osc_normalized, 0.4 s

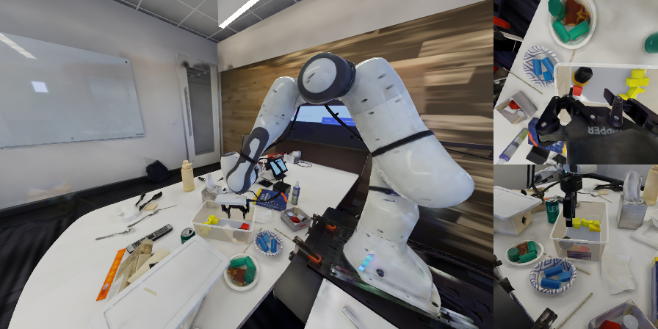R 516 124 133, -9 -7 -99, 83 55 -11, 76. Camera 81 547 649, 63 -70 -34, -74 -68 3

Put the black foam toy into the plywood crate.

[-0.049, 0.037, -0.167, 0.000, 0.000, 0.000, -0.73]
